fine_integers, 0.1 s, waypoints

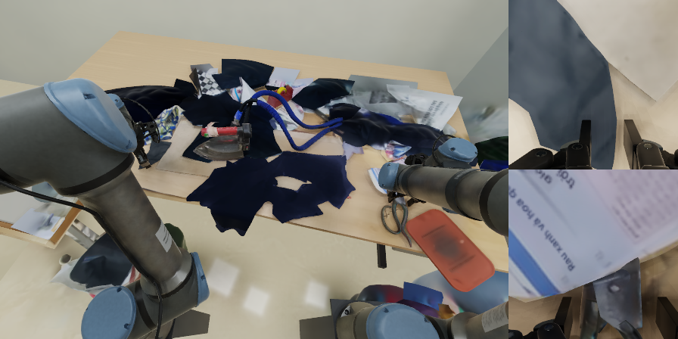R 415 -520 10, 0 0 -100, -17 -99 0, 63. L 533 470 16, -1 0 -100, -84 -54 1, 26. Camera 1 -1 806, 55 3 -83, 5 -100 0
41506,-52015,962,-31279,2667,13,6331,53343,46977,1630,27527,-15014,-94,2579

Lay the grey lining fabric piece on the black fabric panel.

41493,-52012,680,-31280,2652,13,6390,53348,46980,1419,27590,-15059,-169,2582
